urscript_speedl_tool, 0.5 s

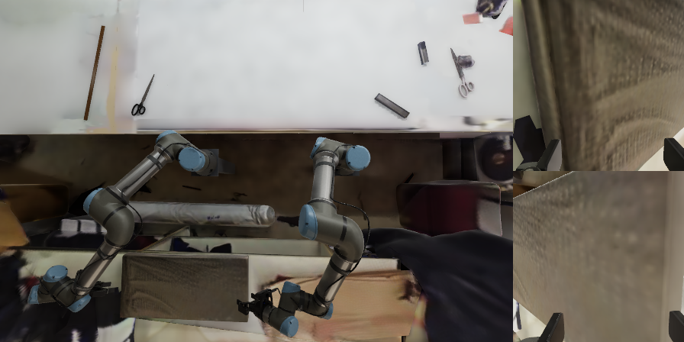R -156 1149 -606, -71 71 -1, 71 71 1, 87. L -872 1149 -577, 64 74 -20, 76 -65 0, 87. Camera 1283, -8 100 4, 100 8 0

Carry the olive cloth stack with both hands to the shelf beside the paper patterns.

speedl(in_tool([0.000, 0.000, 0.001, 0.00, 0.00, 0.00]), a=5) # right
rq_move(0) # right
speedl(in_tool([-0.001, 0.000, -0.001, 0.00, 0.00, 0.00]), a=5) # left
rq_move(1) # left
